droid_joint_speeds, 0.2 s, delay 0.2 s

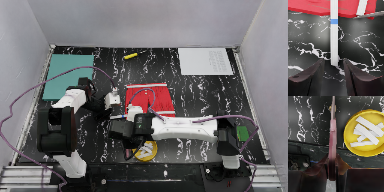R joints 78 113 99 -63 20 78, 119 107 119, 39 14 -91, -1 -99 -15, 9. L joints -3 98 58 -46 41 81, 292 201 44, 4 -66 -75, -100 -7 1, 33. Camera -171 92 945, 52 -7 -85, -10 -100 2

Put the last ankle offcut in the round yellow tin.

[-0.01, 0.00, 0.01, -0.01, -0.02, 0.00, 1.00, -0.01, 0.00, 0.01, 0.00, -0.03, -0.01, 0.63]
